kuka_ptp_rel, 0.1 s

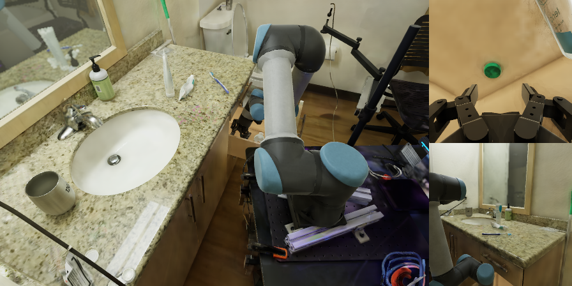R joints -273 -21 93 -147 -69 54, 568 189 -356, -22 37 -90, -87 -50 0, 62. Camera -353 322 618, 67 -1 -74, -1 -100 0

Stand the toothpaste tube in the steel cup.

PTP_REL {A1 0.01, A2 0.08, A3 -0.08, A4 -0.01, A5 0.01, A6 0.01}
GRIP(61.7)
